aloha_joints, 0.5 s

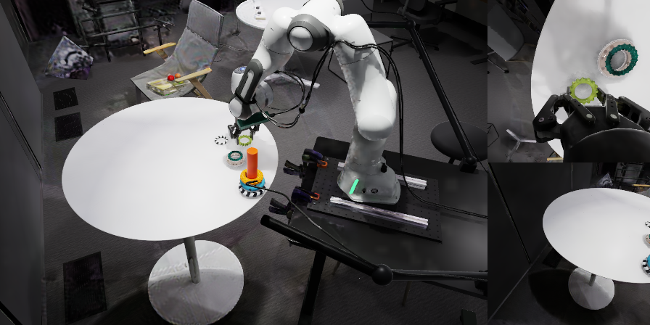R joints 1 29 -15 -133 17 161 20, 489 -153 35, -2 -3 -100, 74 67 -3, 66. Camera 82 1045 1045, 24 -70 -67, -95 -32 0
[0.010, 0.504, -0.255, -2.314, 0.303, 2.803, 0.341, 0.75]

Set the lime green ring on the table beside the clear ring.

[-0.046, 0.564, -0.195, -2.282, 0.350, 2.837, 0.300, 0.52]
